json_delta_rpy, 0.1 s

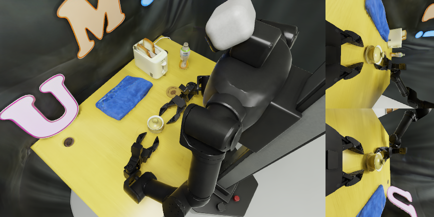R 290 55 13, 17 93 -31, 98 -18 0, 61. L 285 175 13, 24 -92 -31, -97 -26 0, 60. Camera -25 477 1010, 31 -41 -86, -80 -60 0

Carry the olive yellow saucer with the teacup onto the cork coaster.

{"right": {"position": {"x": -0.3, "y": 1.6, "z": -0.9}, "grip": 0.65}, "left": {"position": {"x": 0.2, "y": -1.7, "z": -0.7}}}
